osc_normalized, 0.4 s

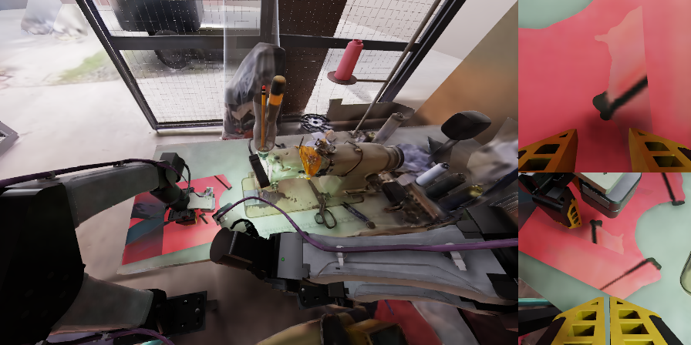R 161 54 86, 57 45 -69, 54 -84 -10, 0. L 263 169 21, -1 -20 -98, -100 4 1, 36. Camera 13 7 561, 59 -13 -80, -15 -99 5

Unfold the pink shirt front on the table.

[0.000, 0.000, 0.000, 0.000, 0.000, 0.000, 0.99, 0.002, 0.001, -0.002, 0.000, 0.000, 0.000, 0.22]
